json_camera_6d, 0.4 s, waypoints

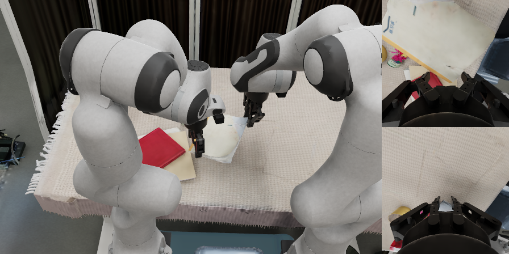R 201 -27 1365, -13 71 69, 24 70 -67, 30. L 13 61 1301, 0 70 72, 24 70 -68, 85. Camera 1098, 0 -68 -73
{"right": {"position": [0.201, -0.027, 1.365], "rotation": [0.963, -0.080, 0.259, 0.240, 0.698, -0.674], "gripper": 0.030}, "left": {"position": [0.013, 0.061, 1.301], "rotation": [0.971, -0.170, 0.171, 0.241, 0.696, -0.677], "gripper": 0.085}}

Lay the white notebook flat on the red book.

{"right": {"position": [0.126, -0.023, 1.365], "rotation": [0.980, 0.010, 0.198, 0.132, 0.710, -0.692], "gripper": 0.030}, "left": {"position": [-0.049, 0.047, 1.306], "rotation": [0.990, -0.119, 0.081, 0.143, 0.734, -0.664], "gripper": 0.085}}
